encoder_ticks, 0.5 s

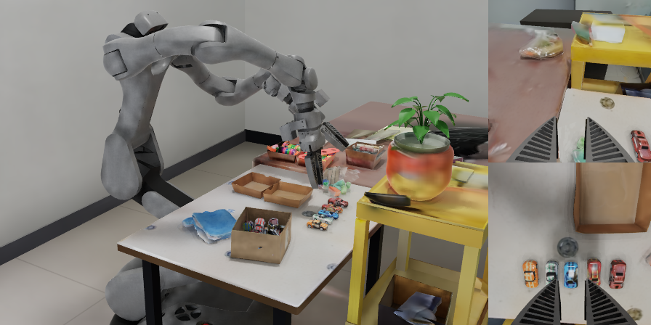R joints 41 -4 -133 -69 9 24 55, 592 -10 113, 21 -5 -98, 14 99 -2, 34. L joints 59 47 5 -125 -91 59 53, 623 251 162, 78 -6 -62, -7 -100 0, 37. Camera 965 -1730 818, -32 88 -34, 94 34 0
2514,1999,540,1264,2151,2320,2672,34,2717,2579,2108,631,1013,2723,2654,37

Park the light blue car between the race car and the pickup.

2515,1996,545,1260,2145,2318,2673,34,2717,2579,2108,631,1013,2723,2654,38
